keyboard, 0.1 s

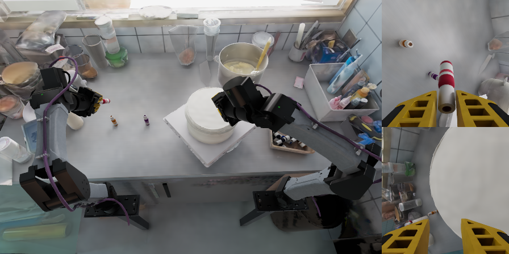R 96 574 441, -38 65 65, 51 74 -44, 28. L -355 632 500, 21 76 62, 42 -64 64, 15. Camera 882, 0 85 52, 100 0 0

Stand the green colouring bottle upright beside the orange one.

R> d28 f1 w4 k1 e1 l3 x1 L> a11 f13 w7 k5 e5 j4 x15
